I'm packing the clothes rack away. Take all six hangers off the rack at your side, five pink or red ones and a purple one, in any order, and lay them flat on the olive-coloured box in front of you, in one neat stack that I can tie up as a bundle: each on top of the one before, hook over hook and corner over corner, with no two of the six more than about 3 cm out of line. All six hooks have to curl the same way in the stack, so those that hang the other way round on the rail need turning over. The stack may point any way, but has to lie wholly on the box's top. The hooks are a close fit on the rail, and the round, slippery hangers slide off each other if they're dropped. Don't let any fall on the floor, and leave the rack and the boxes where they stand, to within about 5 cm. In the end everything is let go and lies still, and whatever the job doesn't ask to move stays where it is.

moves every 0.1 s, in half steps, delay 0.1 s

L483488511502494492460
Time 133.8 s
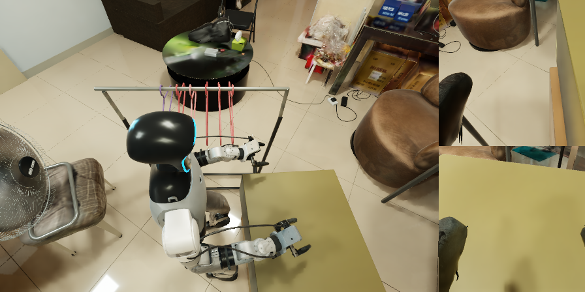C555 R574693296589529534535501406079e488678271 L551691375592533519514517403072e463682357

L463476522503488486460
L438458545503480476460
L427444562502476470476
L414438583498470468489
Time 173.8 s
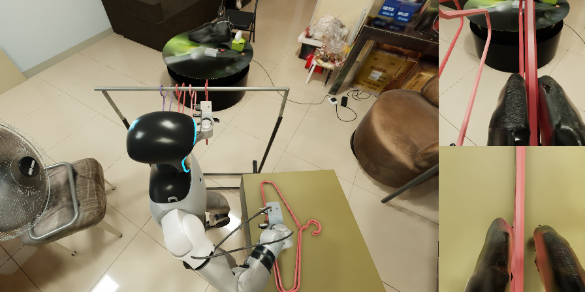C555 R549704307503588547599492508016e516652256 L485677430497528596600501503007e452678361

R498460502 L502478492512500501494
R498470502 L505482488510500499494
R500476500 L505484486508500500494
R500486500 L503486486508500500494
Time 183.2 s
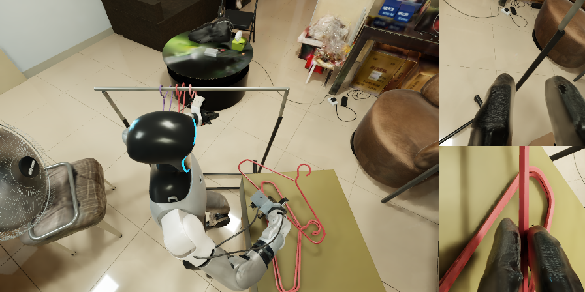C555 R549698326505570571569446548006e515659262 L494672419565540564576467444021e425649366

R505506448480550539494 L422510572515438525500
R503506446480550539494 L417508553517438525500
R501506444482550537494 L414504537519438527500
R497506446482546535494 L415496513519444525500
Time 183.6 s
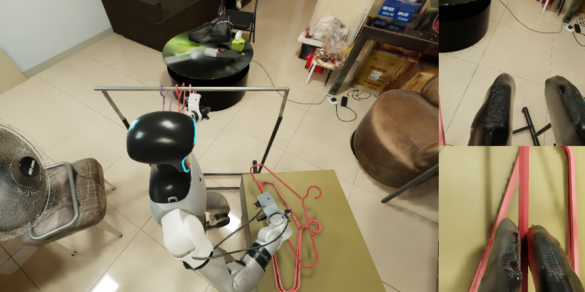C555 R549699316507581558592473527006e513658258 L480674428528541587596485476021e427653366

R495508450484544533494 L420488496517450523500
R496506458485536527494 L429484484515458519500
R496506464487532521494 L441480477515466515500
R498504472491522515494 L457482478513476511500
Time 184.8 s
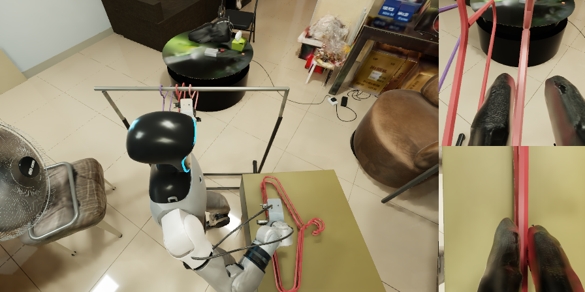C555 R548700308504587549600493503006e513657257 L467671423498533594600498503021e426655361

L494498502
L496500502
hold
hold
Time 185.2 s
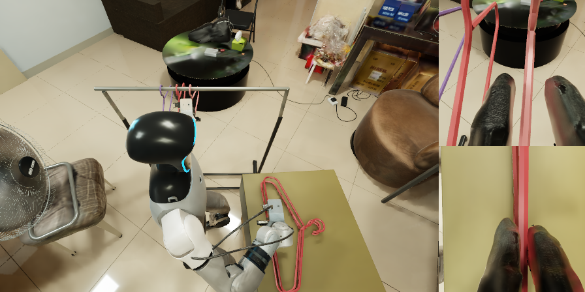C555 R548701308505587549600493503006e513657257 L467671423497533594600499504021e426655361

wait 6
R500508502 L500514506500508502500
R498516504500500498494 L501524510500514502500
R498518504 L499530510500516502500
R498520504 L503528510498510502500
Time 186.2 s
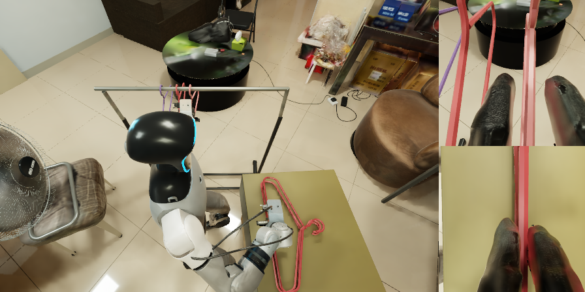C555 R548702308505587549600493504006e512658257 L466674425502532595600499498021e426655360

R498520504 L502524508
R498520504 L504522506
R498516502 L502518504
R498516502 L502514502
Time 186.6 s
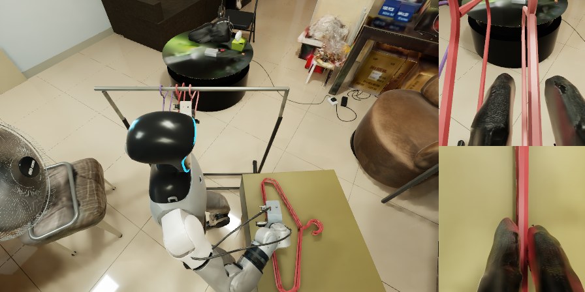C555 R548705308505587549600492503006e512659257 L466677426503533594600500497021e426656359

R498518502 L502512502
R498514504 L504506500500502498496
R498512504 L502500498
R496508504500500500514 L502498496500502500480
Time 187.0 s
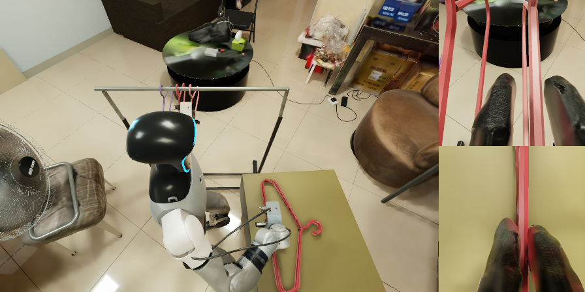C555 R548707308505587549600492503007e511660258 L466678427504532595600500496013e426657359

R496506502500500500510 L502500496498502500482
R496502502500500500507 L502500498498500500494
R496502504 L502502498498500500494
R498502502 L502502498498502500494
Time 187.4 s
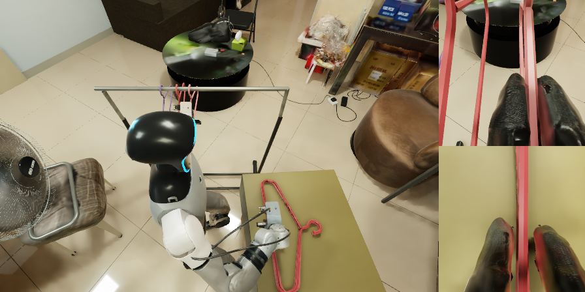C555 R548707308506587549600492503016e511660258 L466677426504533594600500496007e426657359

R498502502 L504500498
R496502502
hold
hold
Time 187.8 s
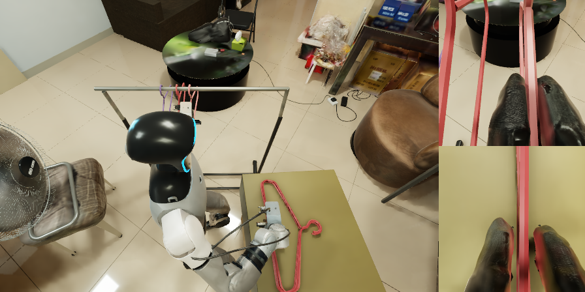C555 R548707308505587549600492503016e511660258 L467677426504533594600500496007e426656359

hold
hold
R500490500 L502490504506496500494
R500480500 L503482510510492499494
R500464500 L505474512514488501494
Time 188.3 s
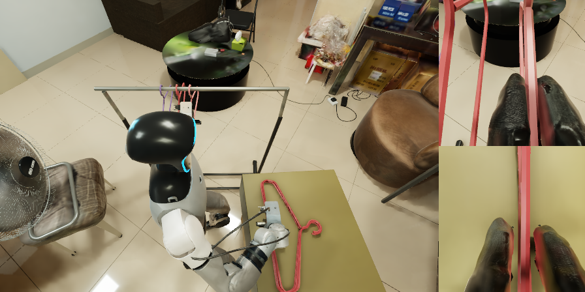C555 R548706309506587548600492503016e512660258 L467677427503532595600499497007e427657360

R504452498 L505474510514488501494
R502452500 L502476502512492501494
R502458500 L504478494510496501494
R502468500 L505480488510498499494
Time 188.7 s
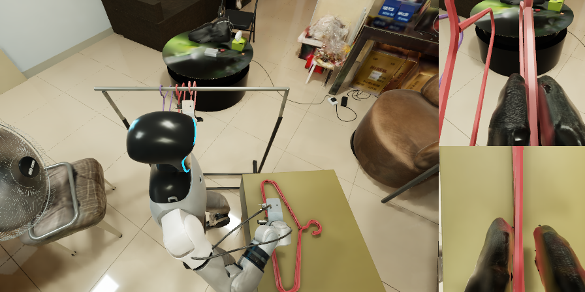C555 R548699309506587548600491504016e513657257 L468673427498526597600501502007e428659361

R504476498 L507480486512500499494
R504484498 L507482486512500497494
R504490498 L507484486510500497494
R504494498 L507486484508500498494
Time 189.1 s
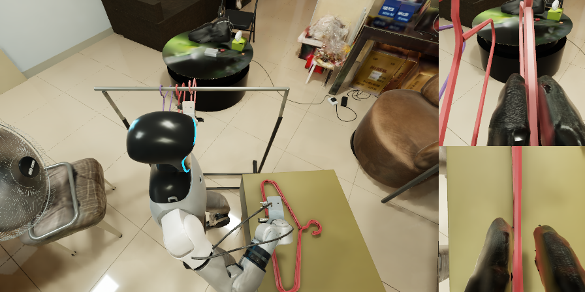C555 R548697309506587548600492503016e514656257 L469670425498520598600501502007e428659360

R504494498 L507486482506500498494
R504494498 L513490475e500500502
R504494498 L516494469e502504502
R504496498 L532504456
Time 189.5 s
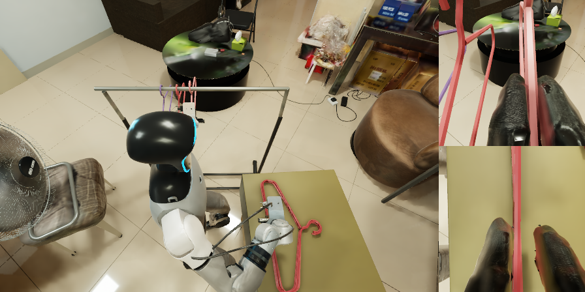C555 R548696309506587548600491503016e514656256 L470669421497518598600501503007e429661360

L541512446
R500498508502492494520 L546528465502510498494
R501498516505484488520 L545538490502520496494
R500496528509472479511 L554546505501532490494e509516483
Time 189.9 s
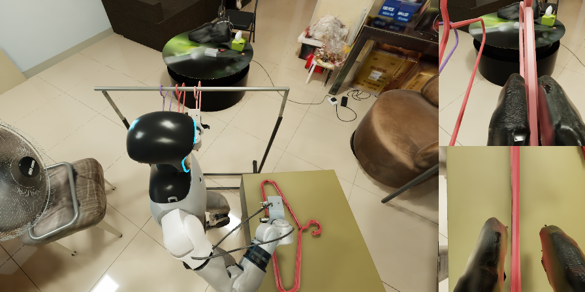C555 R548696310506586550599489507033e513656256 L477672416502517598600500498007e432664359

R496498534511464473500 L568548504499540484494e509516487
R494496540512458467500 L579538488497550482494
R491496547514454463500 L587528475495556480494
R489494551516452461500 L586510455493560480494
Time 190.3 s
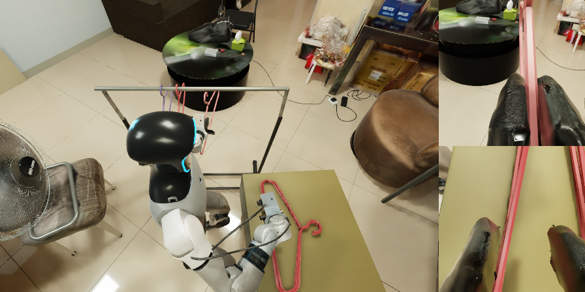C555 R547694317509580560590467530034e513657256 L491679414534518592594489467007e432665358

R485492551518450461500 L583502443491562478494
R483492549518448463500 L578490432489562481494
R481490547518448463500 L580482424487562479494
R479488547518448463500 L576476418487562479494
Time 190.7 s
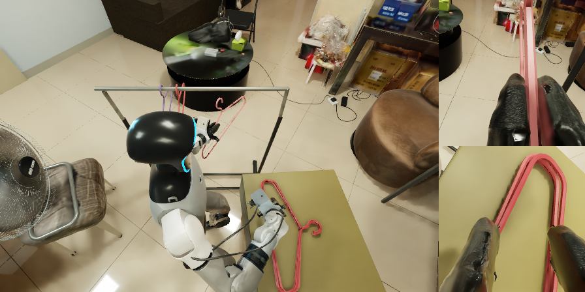C555 R545692325507571571568445549034e513658257 L503678404567518572574479436007e430661360

R476486545518450463500 L571476414487562479494
R474484543518450463500 L565478412487562477494
R472484540516450463500 L561480413485562477494
R470482536516450465500 L555482415485560479494
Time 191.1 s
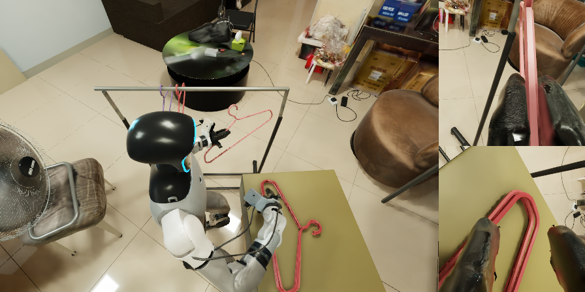C555 R543689332502563578540428557035e515657260 L513675391588513545547468417007e430659364

R470482534516448467500 L552486417487560479494
R470480532516448469500 L550486419487560479494
R468478530516448469500 L546488419487560477494
R467480524514454471500 L540490426487556481494
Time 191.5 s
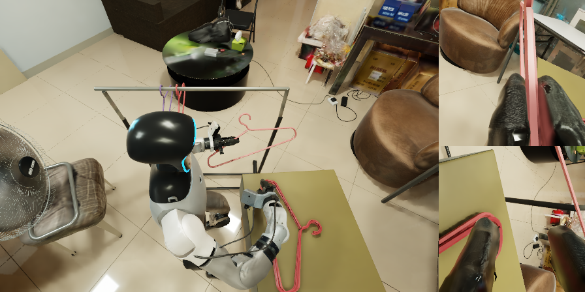C555 R539684338490555583506417556035e519654264 L522673377600504508509459409007e433659370

R469480520513456475500 L534490430487550483494
R475482515511464479500 L525490441489542487494
R481484513509470483500 L519492449491536488494
R484490509507480490500 L514492463494526492494
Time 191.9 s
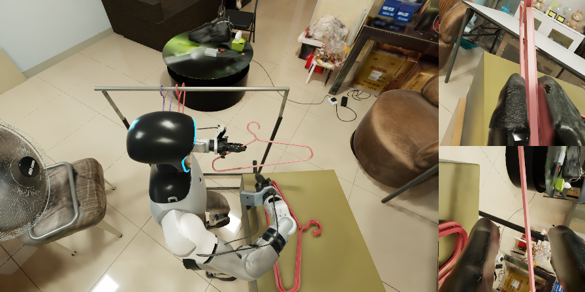C555 R535680341479552583482415549035e522652268 L527671367598495482481455413007e438661374

R488490509506486494500 L511494473494518494494
R494494504502492498500 L505496484496510496494
R496496504 L503496490498504498494
R496498504 L504496494
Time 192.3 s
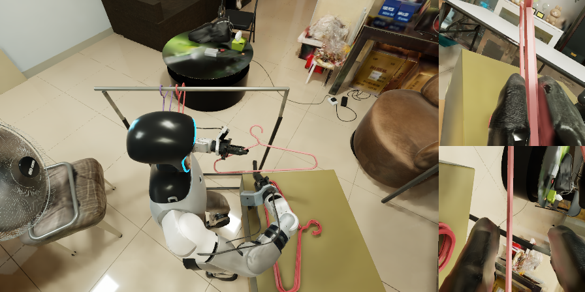C555 R534679341476551582476415546035e523651270 L528671365597493475475454415007e439662375

R496500504 L504494494
R496500504 L504494494
R496498504 L502494494
R496498502 L502494496
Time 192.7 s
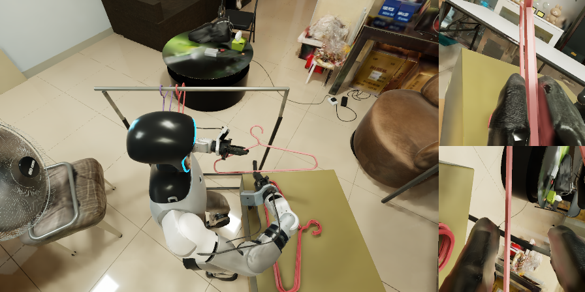C555 R534679342475551582476414546035e523650270 L528671364597494475475454415007e440662375

L502496498
hold
hold
hold
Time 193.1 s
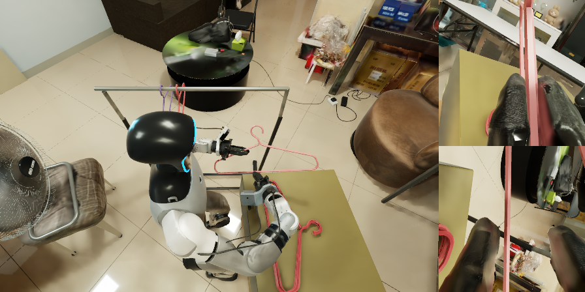C555 R534679342475551582476414546035e523650271 L528670364596493474474454415007e440662375

hold
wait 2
R511518513
R519532525
R523538521498502500500
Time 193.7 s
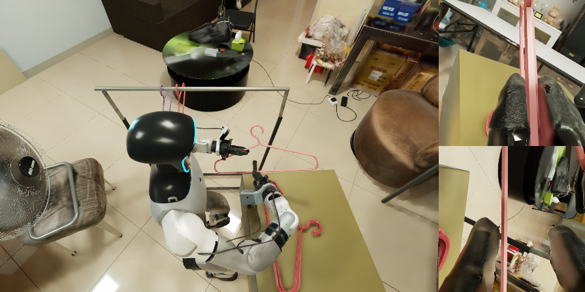C555 R534681345474549583477413544035e524650274 L528670364596493474474454415007e440662375

R523532517
R517526517
R513522521
R511518513
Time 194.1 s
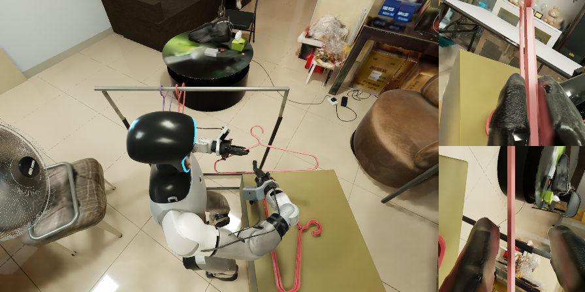C555 R537684349474549583477413544035e524649280 L528670364596493474474454415007e440662375

R511518509498500498491
R510514507498500498491
R509516510496500498494
R508514506
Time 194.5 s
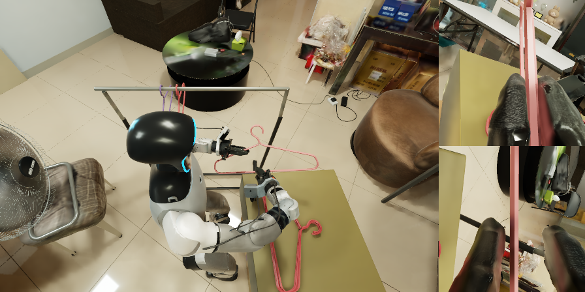C555 R538686352474549583477413544026e525648285 L528670364596493474474454415007e440662375

R506514504496502498494
R506514502496502498495
R504510504498500498476
R506510500498500498478
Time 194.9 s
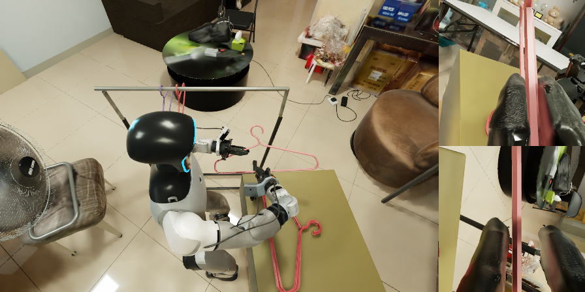C555 R538687353474550583477414545008e524647288 L528670364596492475474454415007e440662375

R504506498498500498491
R502502500500500500494
R504502500498500498494
R504502500498500498494
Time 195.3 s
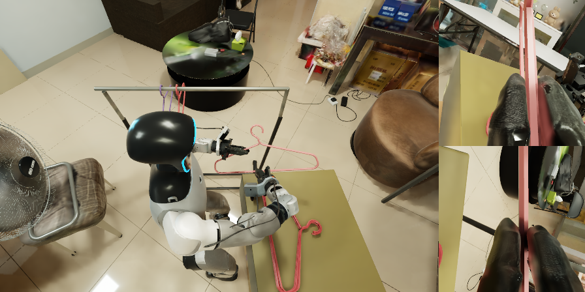C555 R538688353474550582477414545006e524647289 L528670364597493475474454415007e440662375

hold
hold
hold
L500500498500502500516
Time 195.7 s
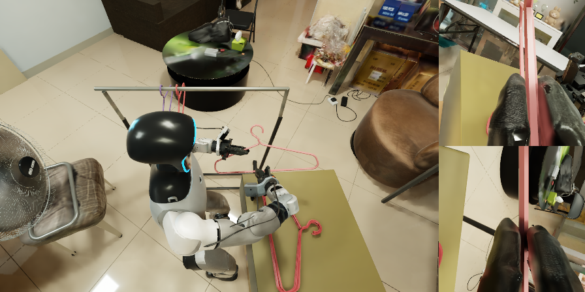C555 R538688353473550582477414545006e524647289 L528670364597493475474454415007e440662375

L500500498500502500516
L500500500500500500512
R496500498 L500500504
R496500498
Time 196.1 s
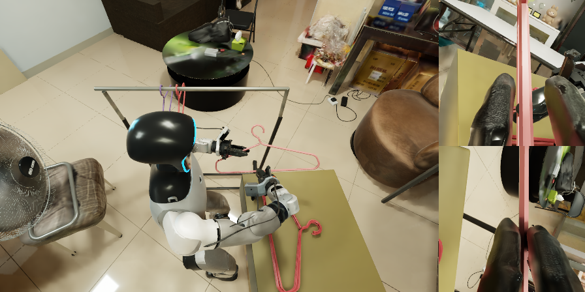C555 R539688353475551582476415546006e524647289 L528670363596493473473454415021e440662375

hold
hold
L491492511
L479482517
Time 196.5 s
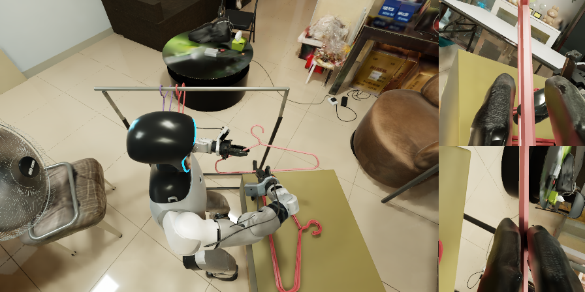C555 R538688353474551582476414546006e524647289 L527670364596493474474453415021e438660376

L469470524
L467462526
R503504490500506506494 L472474532500490498500
R507508480499514510494 L476488537502482502500
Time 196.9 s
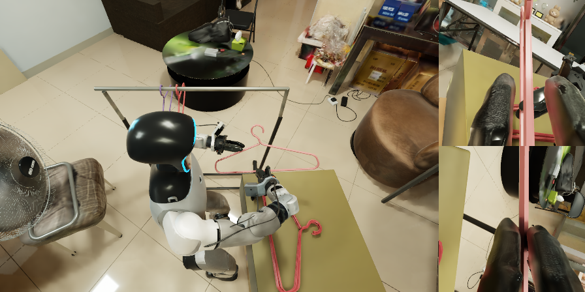C555 R539689352475551583479414547006e524649286 L521667369597495477477453415021e434654375

R514512465495524518494 L469500550502468508500
R516510461493528522494 L459508562505458514500
R520506457491534527494 L446510575507450516500
R523506453490538531494 L440510583509446518500
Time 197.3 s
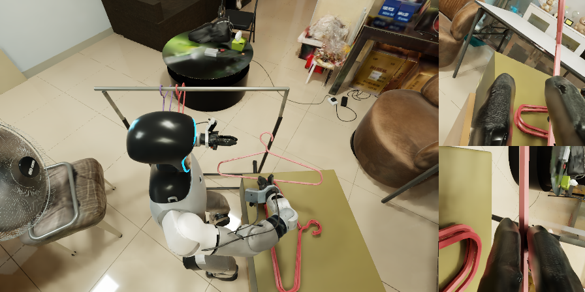C555 R541692344483553583498416554006e522653279 L515669379600503499501452412021e428650370

R522502455490540533494 L435510586509444520500
R524500457488542535494 L431510586509444520500
R522498457486544535494 L426510584509442522500
R524498455486546535494 L422508584507442522500
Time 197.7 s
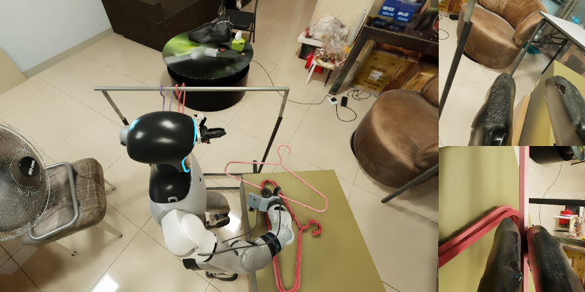C555 R546695333494560580534426558006e517659269 L501672396591516539542459419021e423644363

R520498457484546537494 L418506581507442524500
R520496457482546537494 L414504579507442524500
R516498457482546537494 L412504575507442524500
R514500455480548537494 L410502573507442524500
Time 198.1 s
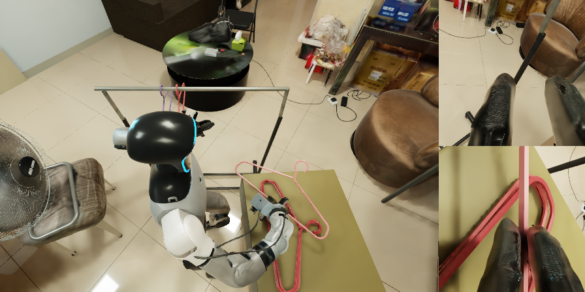C555 R548696326500568574561441554006e514660263 L489673407572525565569468435021e421642358

R510502455480548537494 L407500567507442524500
R506504456480548537494 L403498561505442526500
R504504454480548535494 L401496553505442526500
R501506452478548535494 L398494548503442526500
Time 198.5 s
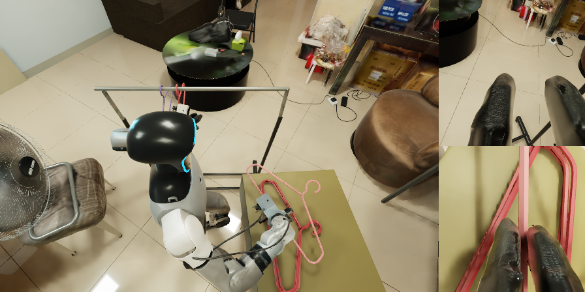C555 R549697317504578562587467536006e512661259 L471673419537531587593482467021e420640357

R498506456480546533494 L404492537503446526500
R496508458480544531494 L408492531503450524500
R494508464483536525494 L423490520503458522500
R496508468485530519494 L433490516503464518500
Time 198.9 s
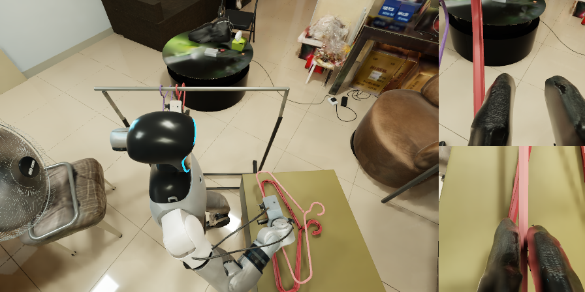C555 R548698310502585552598487517006e512660258 L458673423508533594600493494021e420640357

R499504478491520511494 L451490511501476514500
R499502484492514506494 L464492508501484510500
R502500492496508502494 L478494505502490508500
R504500494 L486494503502494508500
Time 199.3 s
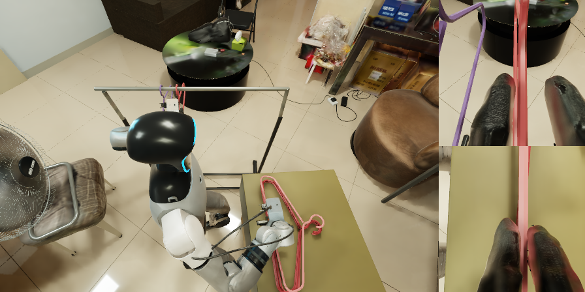C555 R547699308502587549599493509006e512660258 L453672424498534594600496504021e420639357

R506498496 L490494503502498506500
R506498498 L492492502502500506500
R506498498 L492492502504500506500
R506498498 L492492502
